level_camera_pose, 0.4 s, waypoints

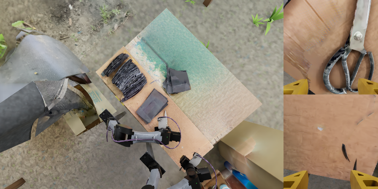R 317 1067 -395, 13 97 18, 80 1 -59, 41. L 151 1117 -199, 7 100 2, 99 -7 8, 48. Camera 1212, 0 100 5, 100 0 0
R579767151513597518580501441041 L538779200507600502599493508048

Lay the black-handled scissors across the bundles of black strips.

R580765152515597520580500441040 L547779195512599499598488516048
